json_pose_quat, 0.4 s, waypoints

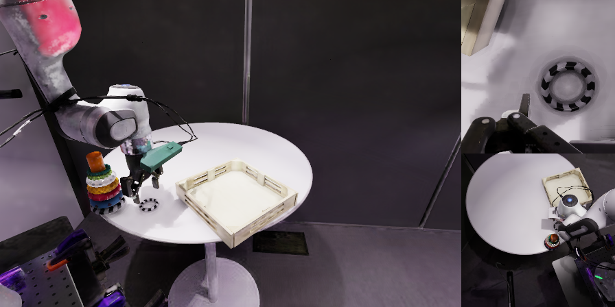R 408 137 46, 0 0 -100, -94 -34 0, 82. Camera 180 -485 528, 61 63 -48, 72 -69 0
{"arm": {"position": [0.408, 0.137, 0.046], "rotation": [0.003, -0.818, 0.576, 0.000], "gripper": 0.082}}

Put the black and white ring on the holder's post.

{"arm": {"position": [0.408, 0.138, 0.009], "rotation": [0.003, -0.818, 0.576, -0.002], "gripper": 0.081}}
